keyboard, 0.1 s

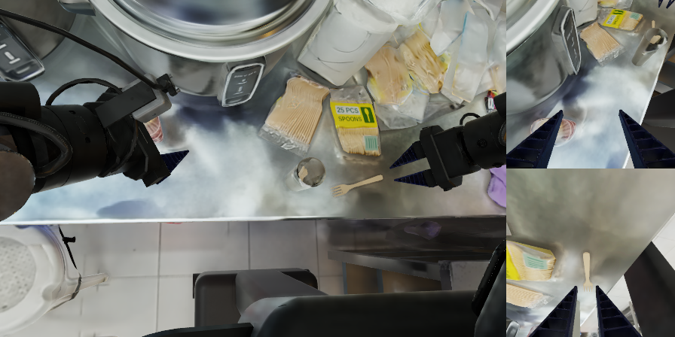R 405 652 129, -33 94 -10, 30 0 -95, 26. L -50 526 160, 61 70 36, 50 1 -86, 77. Camera 722, 15 97 19, 99 -15 0

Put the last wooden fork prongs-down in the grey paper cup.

R> f4
